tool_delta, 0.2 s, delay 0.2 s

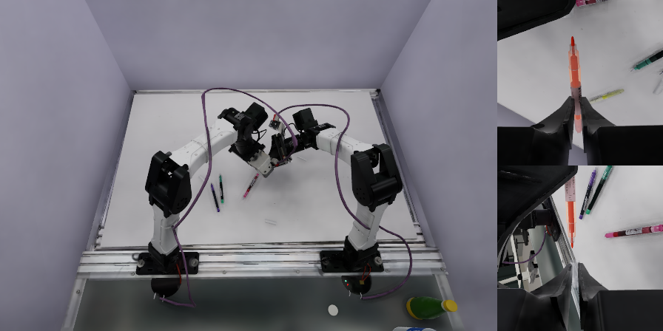R 63 821 467, -90 41 -14, 33 87 38, 9. L -14 817 514, 18 98 10, -66 20 -73, 9. Camera 951, 0 87 49, 100 0 0

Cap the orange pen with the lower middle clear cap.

R511499507499500501491 L500500500500500500491
